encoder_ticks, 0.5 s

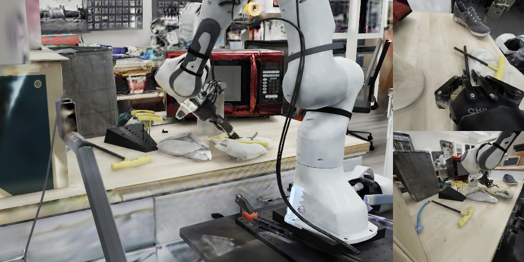R joints 17 22 -6 -124 -39 112 -44, 462 -57 28, -25 -68 -69, -96 23 13, 23. Camera -737 744 415, 85 -47 -25, -48 -88 0
2242,2297,1977,639,1604,3318,1551,23

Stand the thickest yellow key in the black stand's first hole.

2237,2295,1978,635,1604,3325,1552,0
